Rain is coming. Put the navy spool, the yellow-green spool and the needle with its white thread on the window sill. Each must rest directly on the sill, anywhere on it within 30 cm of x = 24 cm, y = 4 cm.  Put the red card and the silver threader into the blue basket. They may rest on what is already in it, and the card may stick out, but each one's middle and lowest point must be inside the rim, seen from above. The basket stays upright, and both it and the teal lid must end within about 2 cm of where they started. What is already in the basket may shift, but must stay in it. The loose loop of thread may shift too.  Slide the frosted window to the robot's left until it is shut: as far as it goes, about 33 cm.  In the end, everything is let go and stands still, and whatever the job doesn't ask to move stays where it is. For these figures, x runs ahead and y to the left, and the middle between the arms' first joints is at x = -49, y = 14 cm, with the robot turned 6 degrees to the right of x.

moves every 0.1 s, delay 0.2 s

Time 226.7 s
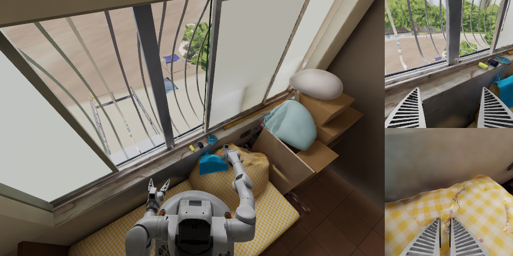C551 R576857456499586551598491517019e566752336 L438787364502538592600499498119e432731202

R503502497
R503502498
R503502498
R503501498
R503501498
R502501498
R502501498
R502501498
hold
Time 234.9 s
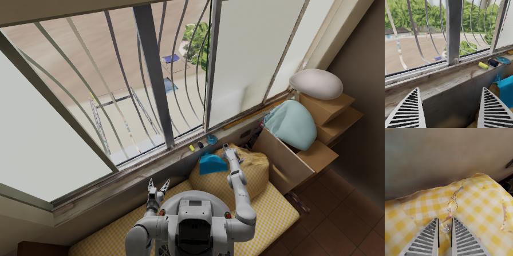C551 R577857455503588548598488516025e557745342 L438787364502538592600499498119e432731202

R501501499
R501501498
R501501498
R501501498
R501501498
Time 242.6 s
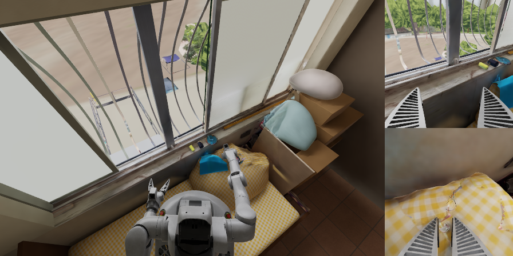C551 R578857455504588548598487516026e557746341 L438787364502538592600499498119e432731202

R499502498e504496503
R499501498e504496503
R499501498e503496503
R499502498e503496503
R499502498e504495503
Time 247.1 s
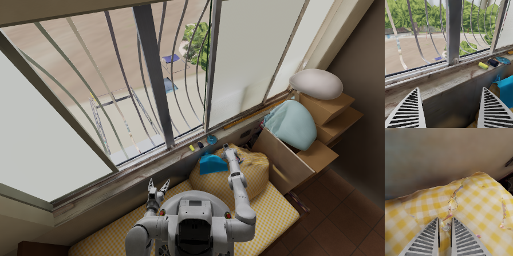C551 R577857455503588547598489515024e557747341 L438787364502538592600499498119e432731202

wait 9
R502500499
R503500499
R503500499
R503501499
R503501499
R502501499
R502502499
R502502499
R502502498
R501502498
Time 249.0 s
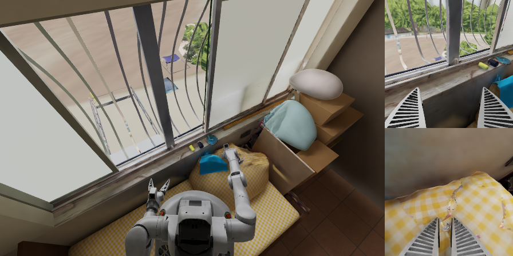C551 R577857455503588547598489515024e556746342 L438787364502538592600499498119e432731202

R502501498500501499496
R502501498
R501502498e499498501
R501502498e499496503
R500501498
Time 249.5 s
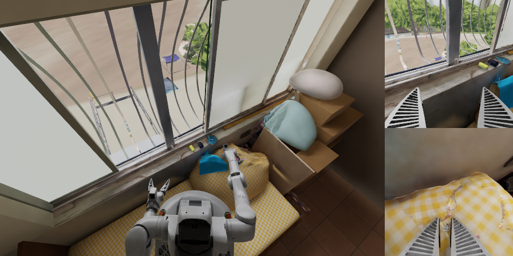C551 R578857455504588547598487515021e556747341 L438787364502538592600499498119e432731202

R501501498
R501501498
R501501498
R501501498
R501501498
R501501498
R501501498
R501501498
R501501498
R501501498
R501501498
R501501498
R501501498
R501501498
R501501498
R501501498
R501501497
R501501497
R501502497e500499500
R501502497
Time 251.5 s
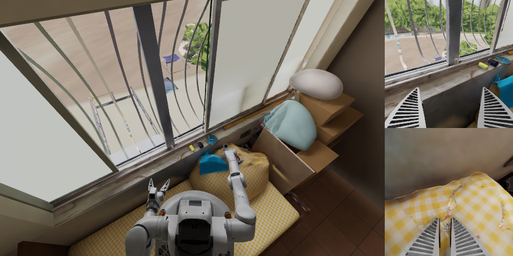C551 R578857455504588547598487515021e556747341 L438787364502538592600499498119e432731202

R501502497499500501495
R501502497499500501495
R501501497499500501495
R500501497
R500502497
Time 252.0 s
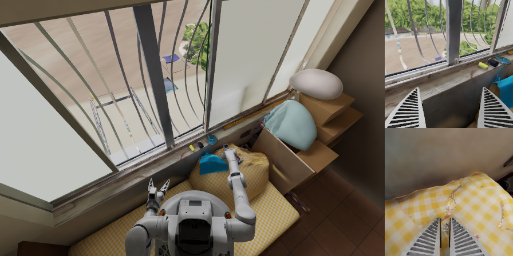C551 R578857455504588547598487515017e556747341 L438787364502538592600499498119e432731202

R500502497
R500502497
R499501497
R499501497
R500502497
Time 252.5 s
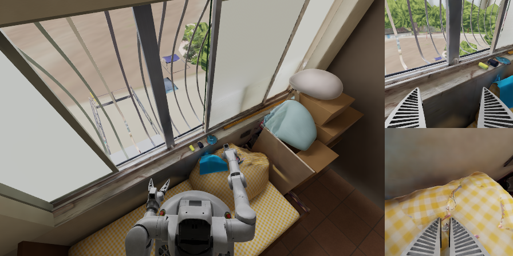C551 R578857455504588547598488515016e556746341 L438787364502538592600499498119e432731202

R501502497
R501502498
R501501498
R501501498e501502499
R501501498
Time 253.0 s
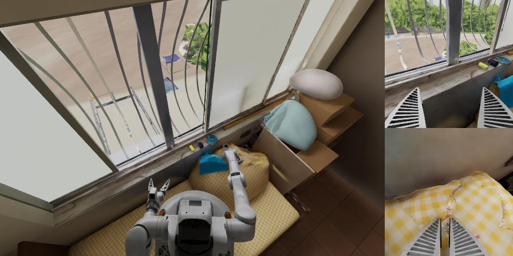C551 R578857455504588547598488515016e556746341 L438787364502538592600499498119e432731202

R501501498
R501501498
R501501498
R501501498
R501501498
R501501498
R501501498500500500495
R501501498500500500495
R501502497
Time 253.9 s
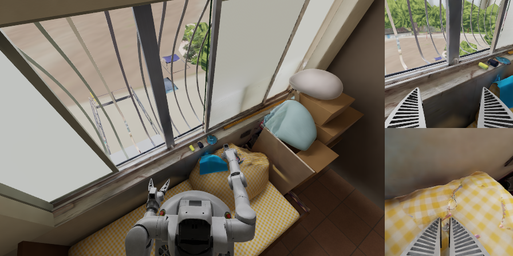C551 R578857455504588547598488515015e557746341 L438787364502538592600499498119e432731202

R501502497
R501501498e498496503
R502501498e498495503
R501501498
R502501498
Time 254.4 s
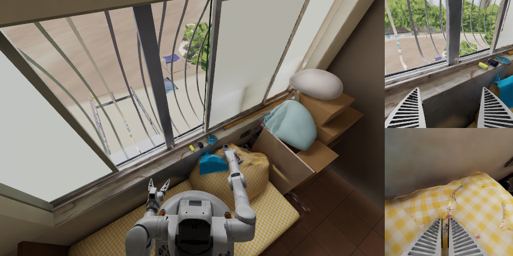C551 R577857455504588547598488515011e557748340 L438787364502538592600499498119e432731202

R502501498
R502501498
R502501498
R502501498
R502501498
R502501498
R502501498
R502501498
R502501498
R502500498e499496502
R502499498e499497502
R501499499
R502498499
R502497500
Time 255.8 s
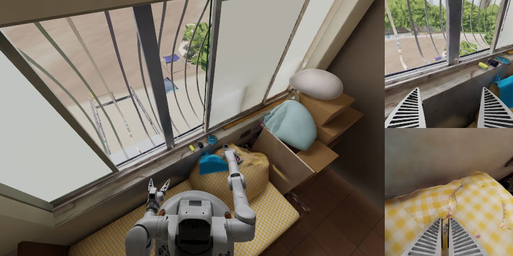C551 R577857454504588547598488515011e555747340 L438787364502538592600499498119e432731202

R504497501
R504497501
R504497501
R505497501
R505497502
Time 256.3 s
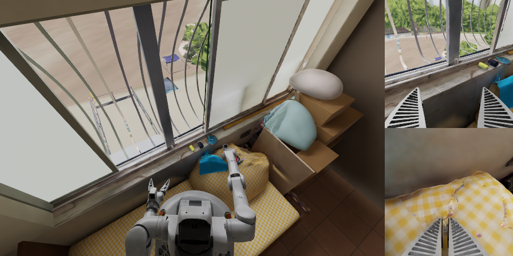C551 R577857454503588547598488516011e555748340 L438787364502538592600499498119e432731202

R504498502
R502497503
R502497503
R502498503
R501498502
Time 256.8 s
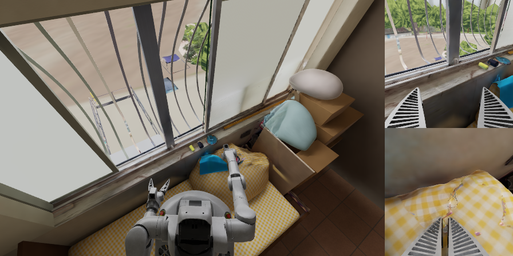C551 R577857453503589546598489515010e555748340 L438787364502538592600499498119e432731202

R501498502
hold
R501502498
hold
hold
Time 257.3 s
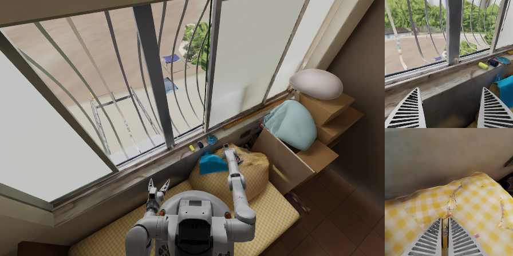C551 R577856454503588547598488515010e555747340 L438787364502538592600499498119e432731202

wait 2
R500497500500502500500e499501499
R500494499500503500500e500505497
R499496498501509499500
R499500497502515499500
R493503496503516500506
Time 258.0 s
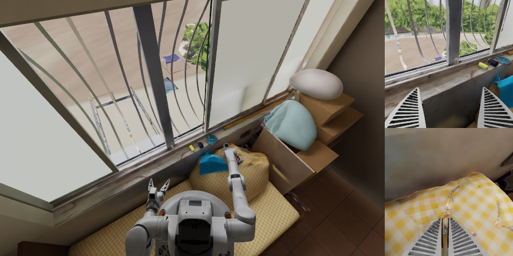C551 R579854454506588547599487510010e555749339 L438787364502538592600499498119e432731202

R492503496503516500506
R493503495503517500508
R492501498504517499505
R491500500504516499507
R490500500504516500505
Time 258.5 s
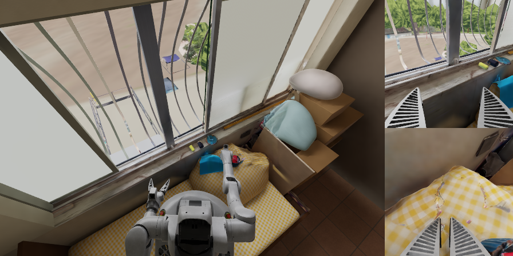C551 R581855452522585547597485482017e548751337 L438787364502538592600499498119e432731202

R492496504503509500500
R492496505
R496496504
R498496504
R498497503
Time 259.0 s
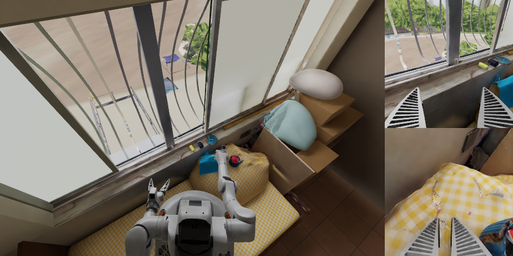C551 R579856451533583545591484462023e542747338 L438787364502538592600499498119e432731202

R497499501
R498499502
R499499502
R500498502
R501497502
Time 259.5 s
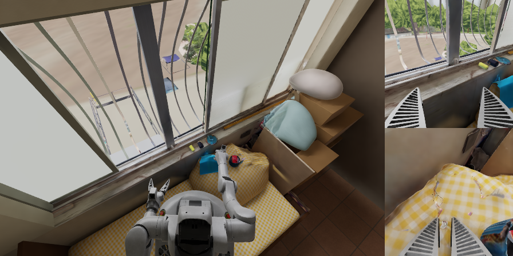C551 R579855451533583545591485462023e541747338 L438787364502538592600499498119e432731202

hold
R499502498
R499502498
R499502498
hold
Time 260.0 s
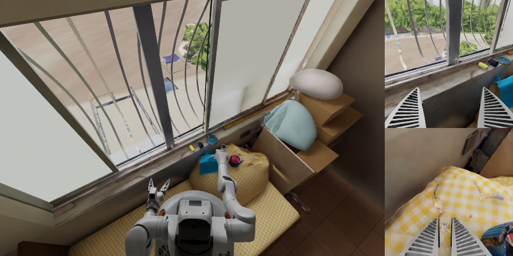C551 R579854452533583546591485462023e541747338 L438787364502538592600499498119e432731202

hold
hold
hold
R500502501500500500496
R499504501
R501500505
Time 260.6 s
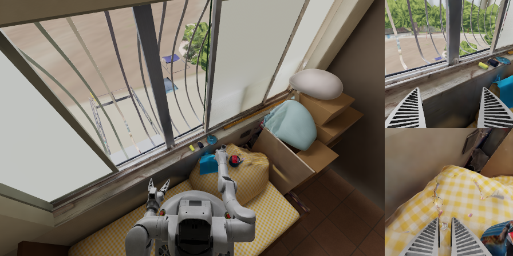C551 R579855451533583545591485462023e541747338 L438787364502538592600499498119e432731202

R501498504
R501498503
R500499503
R500499503
R500500503
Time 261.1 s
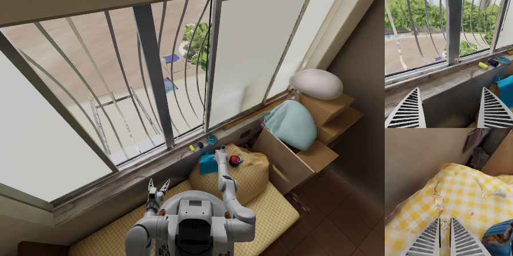C551 R578856451533583545591484462019e542746339 L438787364502538592600499498119e432731202

R501500502
R501500502
R501501502
R500501501
hold
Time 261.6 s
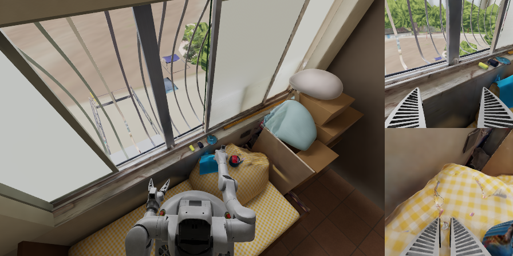C551 R578856452533583545591484462019e542745340 L438787364502538592600499498119e432731202

hold
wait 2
R500502501
R500502501
R500502500501500500500e499508494
R500502499e499512492
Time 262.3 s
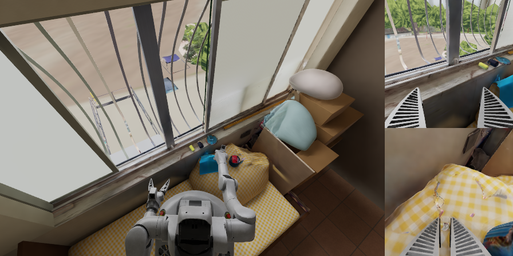C551 R579857452533583546591484462019e542745340 L438787364502538592600499498119e432731202

R502503497
R503502498
R502502498
R502502498e497503497
R502501498e497503497
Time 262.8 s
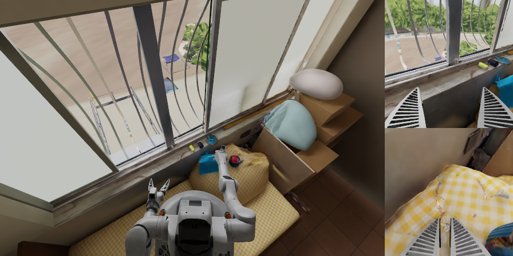C551 R578857453532582547591486462019e543746339 L438787364502538592600499498119e432731202

R503501498e497503497
R502501498
R502501497e496502497
R502501497e496502497
R501503497
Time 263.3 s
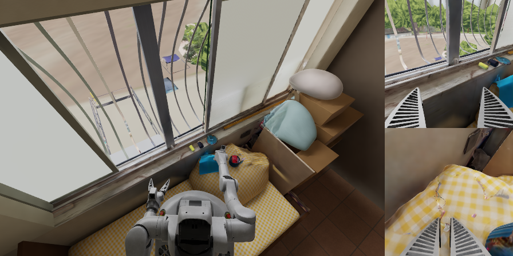C551 R578857453533582547591486462019e543746339 L438787364502538592600499498119e432731202

R501503497
R500502497e497503497
R500502497
R501502497
R500502497
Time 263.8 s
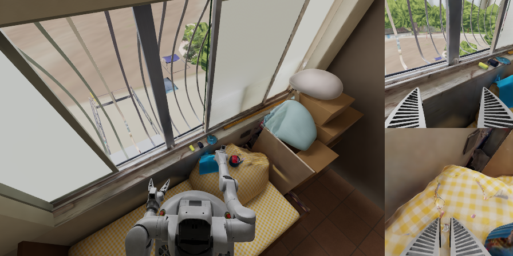C551 R578857453533582547591486461019e543746339 L438787364502538592600499498119e432731202

R500502497
R500501497e499506495
R500500497e499507494
R502499498
R502497498
R501498498498496498500e500503497
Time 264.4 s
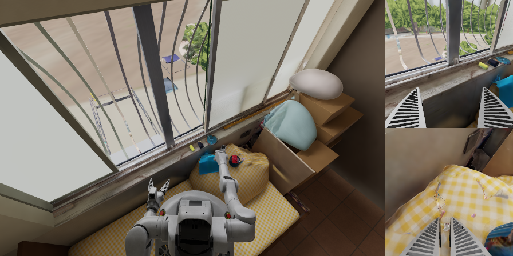C551 R578857453533582547591486462019e543747339 L438787364502538592600499498119e432731202

R499499500497491497500
R499498501495489497500
R500498500495489497500
R500498500496494498500
Re500495504
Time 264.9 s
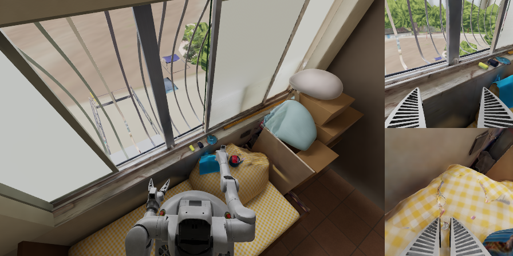C551 R578856452530583546594481473019e544748339 L438787364502538592600499498119e432731202

Re499499500
hold
hold
hold
hold
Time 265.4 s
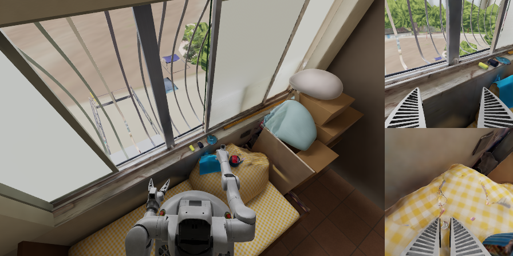C551 R578856452530584545595479477019e546746340 L438787364502538592600499498119e432731202

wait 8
R499499501e501506496
R498500502501499500500e500506496
R500500502e498504497
R495501501
R496501501
R497501501
R497500501
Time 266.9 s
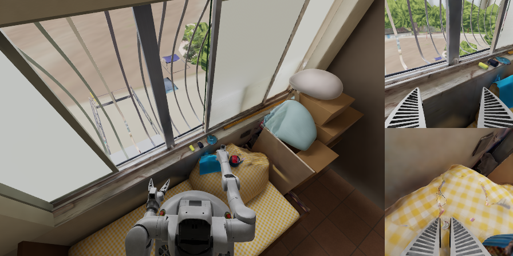C551 R579857452530584546595478477019e546747340 L438787364502538592600499498119e432731202

R497500501
R497500501
R497500501
R497500501
R497500501
R497500501
R497500501
R497500501
R497500501
R497500501
R497500501
R497500501
R497500501501500501495
R496500501501500501495
R497501499
R498501500
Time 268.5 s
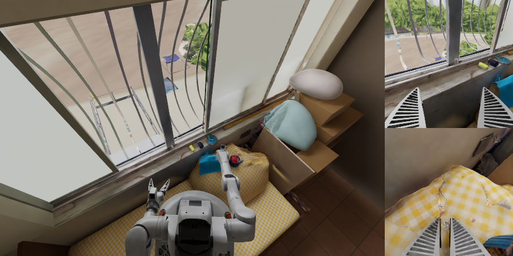C551 R579857452530584546595479477016e546747340 L438787364502538592600499498119e432731202

R498501500e499497502
hold
R498500500
hold
hold
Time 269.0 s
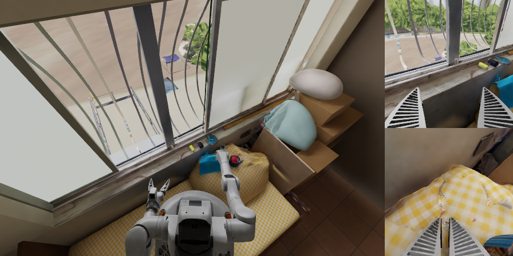C551 R579857452530584546595479477014e545747340 L438787364502538592600499498119e432731202

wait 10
R499500500500500500495
R499500500500500500495
R498500500
R497500500
R497500500
R497500500
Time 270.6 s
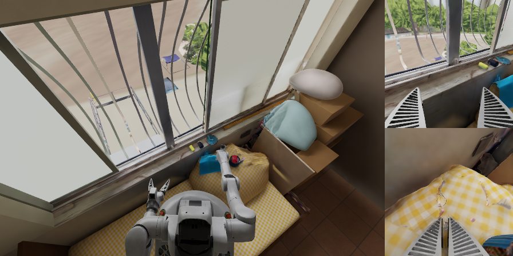C551 R579857452530583546595479477011e545746340 L438787364502538592600499498119e432731202

R497500500
R497500500
R497500500
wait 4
R500499500
R501498500
R501497500
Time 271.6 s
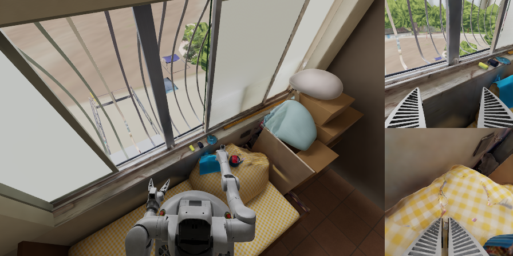C551 R578857452529584546595479477010e545747340 L438787364502538592600499498119e432731202

R501496500
R502496501
R503496501
R503496501
R503497501
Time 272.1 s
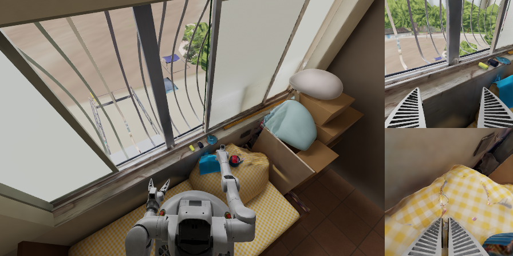C551 R578856452529584546595479477010e545748339 L438787364502538592600499498119e432731202

R503498502
R503498502
R503497503
R503497503
R502497503
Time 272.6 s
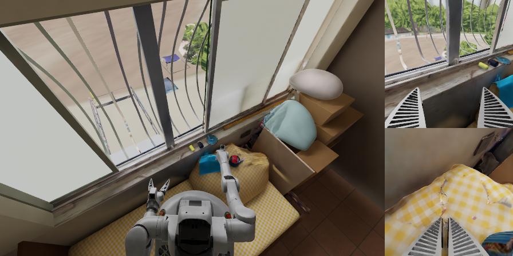C551 R578856451529584546595479478010e545749338 L438787364502538592600499498119e432731202

R501498502
R501498502
R500498502
hold
hold
R500492500
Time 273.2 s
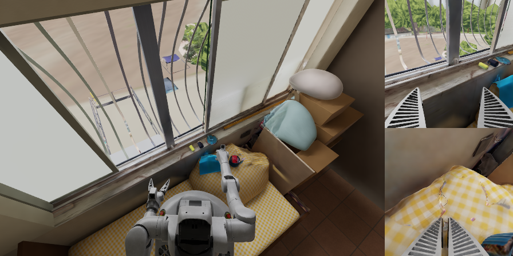C551 R578855452529584546595479477010e545749338 L438787364502538592600499498119e432731202

R500484500
R500485495
R499487493
R499487493
R499486493
R499484493499500502500
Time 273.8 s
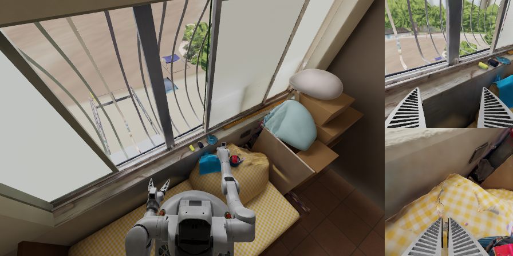C551 R579846453530583547595479477010e546752336 L438787364502538592600499498119e432731202

R499481492499500503500
R501479491499500504500
R503478490500500504500
R505480488500500504500
R505483486499499504500
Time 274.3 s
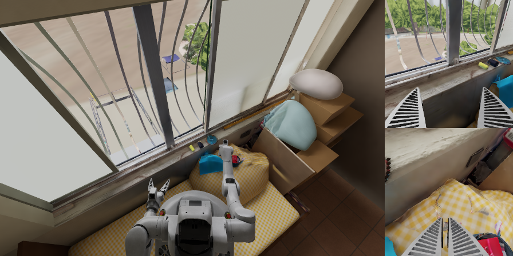C551 R580834452527584548596483476010e547754334 L438787364502538592600499498119e432731202

R508486484499499504500
R515488482500500503500
R524493477500500502500e544517484
R527496474500500502500e540517481
R525501474500500501500
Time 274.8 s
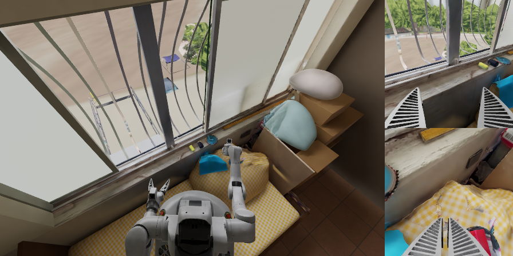C551 R580825448519585549597492476010e556758331 L438787364502538592600499498119e432731202

R519504477499500501500
R515505481499500502500
R509504488
R506504489
R504503489499499501500
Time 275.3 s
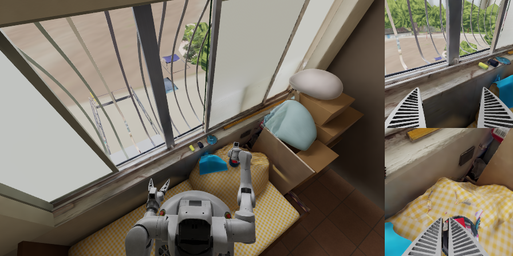C551 R590823438516585551597497475010e571764323 L438787364502538592600499498119e432731202

R506503489
R506504490499499501500
R504504491e515502491
R503503492e516502491
R506503493500500500500
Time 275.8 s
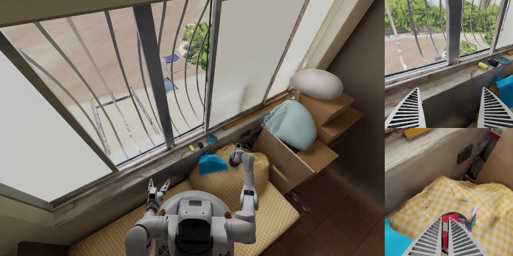C551 R592823434514585551597499476010e575765320 L438787364502538592600499498119e432731202

R504503493
R499504494
R498503497e507500496
R498503498e507499497
R501503498
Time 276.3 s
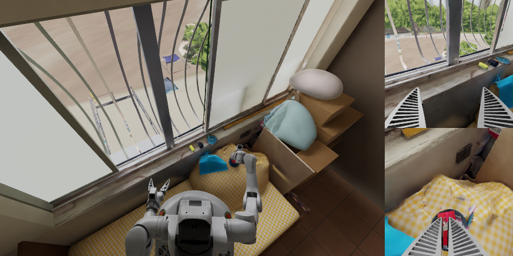C551 R594823432513585551597499476010e579766317 L438787364502538592600499498119e432731202

R499503497
R497503498
R497503498
R498502498
R499501499
